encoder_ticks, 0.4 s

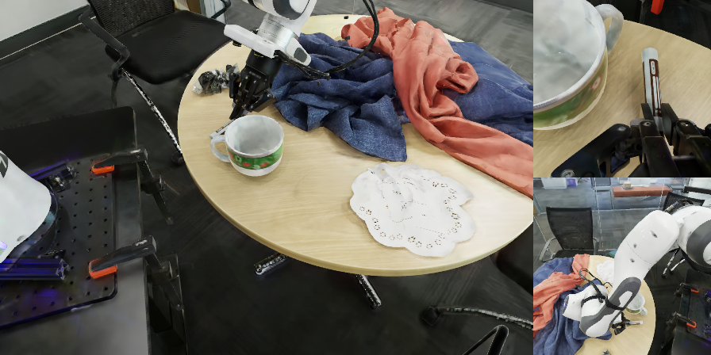R joints 17 59 12 -87 -13 99 3, 428 206 41, -60 -36 -71, -51 86 0, 15. Camera 322 -432 606, 16 61 -78, 96 -29 -2
2239,2719,2188,1063,1902,3175,2078,15

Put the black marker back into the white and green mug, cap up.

2165,2416,2226,729,1912,3398,2068,0
